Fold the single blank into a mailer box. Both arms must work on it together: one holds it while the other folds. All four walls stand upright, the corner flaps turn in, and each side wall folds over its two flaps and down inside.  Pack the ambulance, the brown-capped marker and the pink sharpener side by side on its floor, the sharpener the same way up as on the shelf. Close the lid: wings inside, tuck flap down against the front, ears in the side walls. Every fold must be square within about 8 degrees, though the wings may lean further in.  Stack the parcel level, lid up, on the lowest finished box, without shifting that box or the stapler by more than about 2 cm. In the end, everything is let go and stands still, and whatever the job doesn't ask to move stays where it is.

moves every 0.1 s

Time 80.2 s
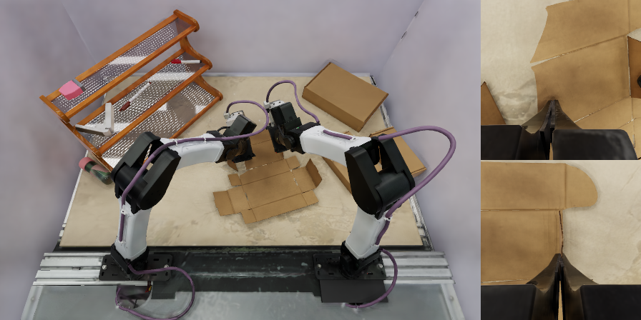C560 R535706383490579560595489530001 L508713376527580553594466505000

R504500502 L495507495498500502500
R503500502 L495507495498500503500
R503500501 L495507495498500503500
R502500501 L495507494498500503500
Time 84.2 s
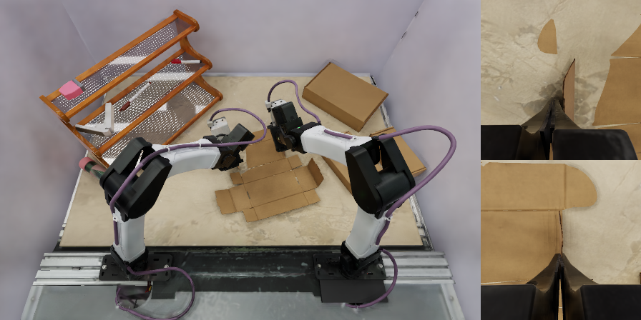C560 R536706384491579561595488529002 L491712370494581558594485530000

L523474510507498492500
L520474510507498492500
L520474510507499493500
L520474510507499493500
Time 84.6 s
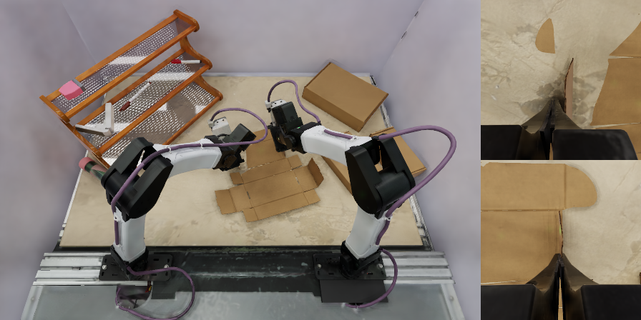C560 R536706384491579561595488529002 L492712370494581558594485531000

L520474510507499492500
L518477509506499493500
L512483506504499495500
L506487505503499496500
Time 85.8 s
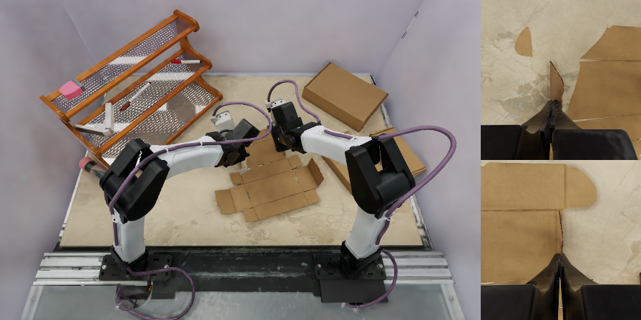C560 R536706384491579561595488529002 L497705373498578563592477531000

L499502499
L499502499
L500502498
L499502498
L500503498
L499502498
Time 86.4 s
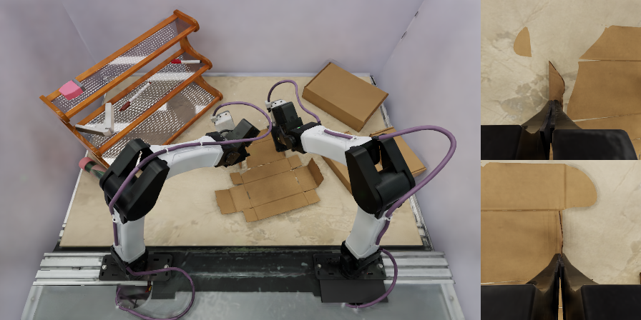C560 R536706384491579561595488529002 L497705373499578563592477531000

L499502498
L499502499
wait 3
L496488499501500500500
L493476498501500499500
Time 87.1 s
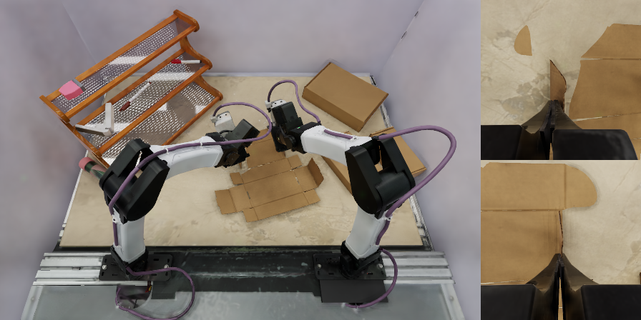C560 R536706384491579561595488529002 L497705372499578563593477530000

L487466495501502497500
L483463491500505496500
L475475486497512497500
L471490481494518499500
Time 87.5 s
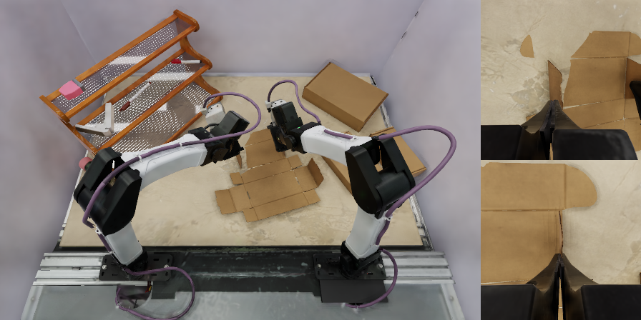C560 R536706384491579561595488529002 L492693371507576565592470524000

R501500501501501496500 L470502478492524499500
R501500503502502493500 L475504478493527498500
R493500504502505493500 L480500479494530496500
R484500506502507494500 L485496480495531494500
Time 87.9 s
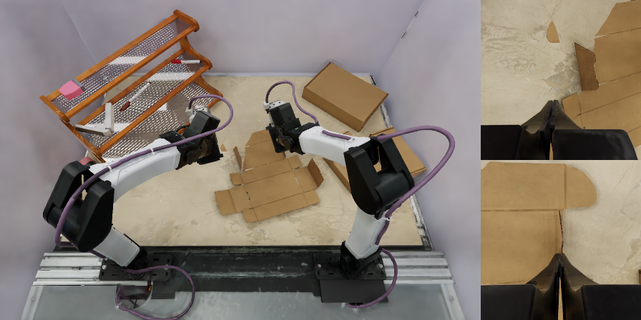C560 R536706383494579562595485529002 L481694365519580557595471510000

R476499510501510496500 L493498477496529494500
R473499512501512497500 L498504471497526494500
R476499512501514498500 L512514465497519496500
R479500510501514498500 L523519463498513497500
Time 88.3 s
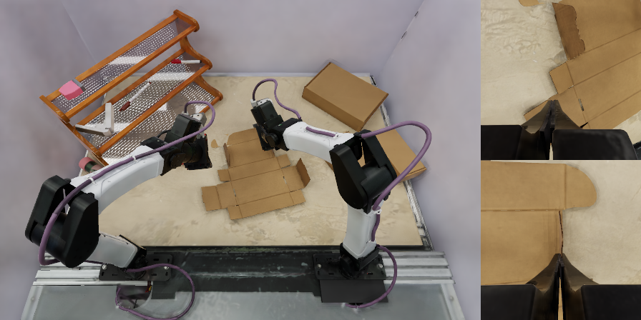C560 R526706385499579562596483523002 L477695356534581547594467490000

R486501508501513498500 L526517472500508497500
R484501508501513498500 L527521484501504497500
R483501508502513498500 L522523498501500497500
R486500509502511498500 L517517505501498497500
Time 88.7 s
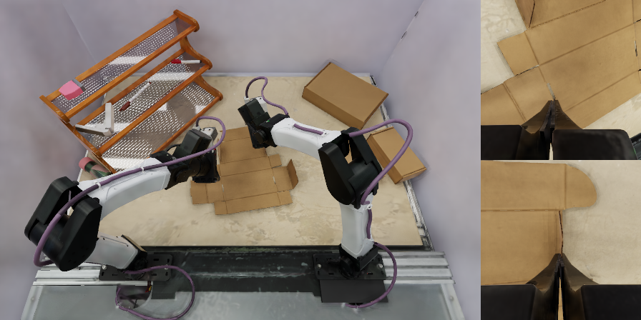C560 R519706386504579561597483516002 L483701349539581544592466482000

R492501506502508498500 L516522507500497498500
R501501505501507498500 L514523505500497499500
R503501506502506498500 L514523504
R503500507502505498500 L512522503
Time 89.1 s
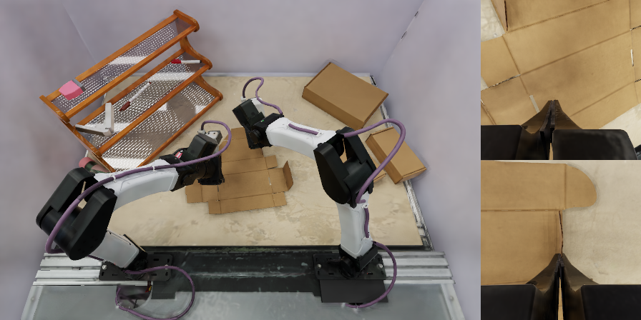C560 R518706386506579561598483513002 L486706350539581545592465483000

R502500508502504498500 L509516504
R502500507502503498500 L507511504
R501500505502502499500 L506508503
R501500502 L504510501
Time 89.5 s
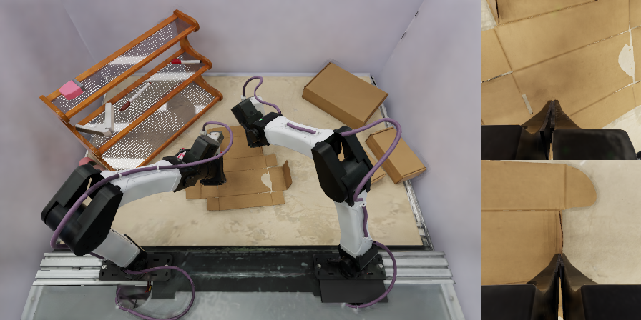C560 R518706387509578562598481510002 L488707351539580546592465483000

L504514500
L503517499
L503519499
L503518499
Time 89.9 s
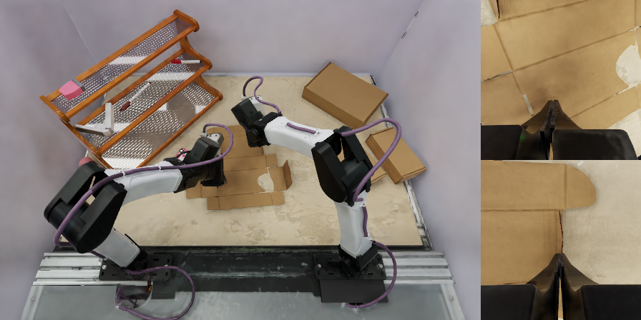C560 R518706388510578562598480509002 L487710351539580546592465483000

L503517500
L504514500
L504511500
L504509500
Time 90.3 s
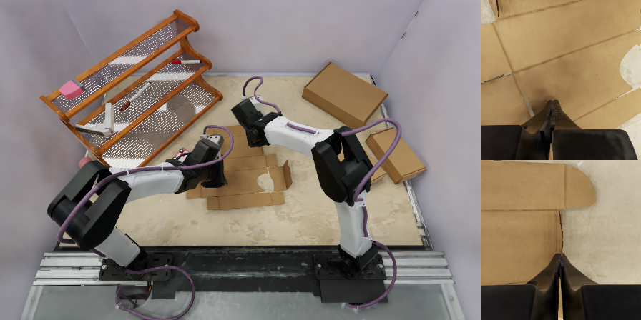C560 R518706388510578562598480509002 L488711351539580546592465483000

L503508500
L503509499
L503509499
L502508499
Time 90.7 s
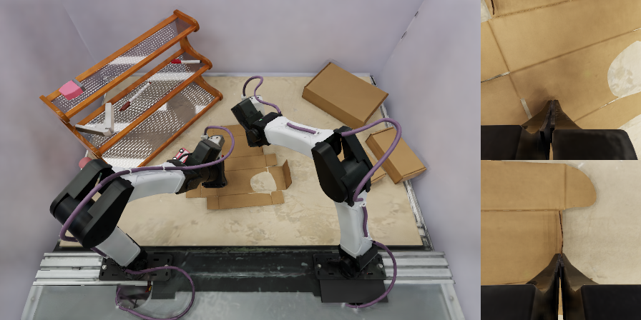C560 R518706388510577563598481509002 L488712351539580546592465484000

L501504500
L500504499
L499504499
L499503498
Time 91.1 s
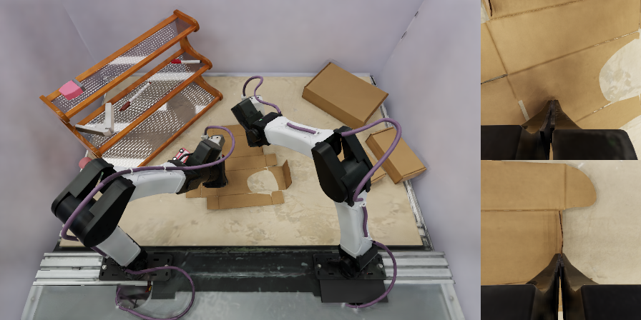C560 R518706388510577563598481509002 L489712351539579546592464484000

L499503498
L498504498
L498503498
L498503498
R500497500 L498503498
R500493501 L498503498
R500488500 L498503498
R500484499 L498503498
R500478496 L498503498
R500472494 L498503498
R501468490501500500500 L498503498
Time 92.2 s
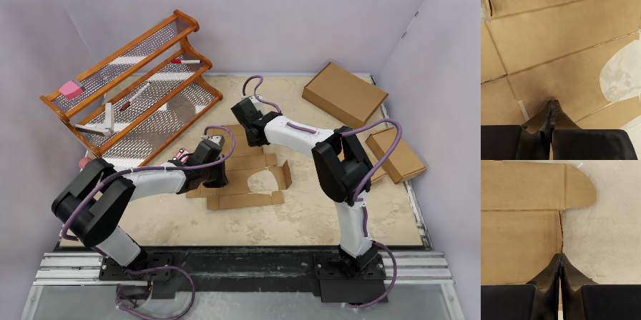C560 R518705388510578562598481509002 L489713351539579546592464484000

R503464488 L498503498
R503462483 L498503498
R503463480 L498503498
R503468477 L498503498
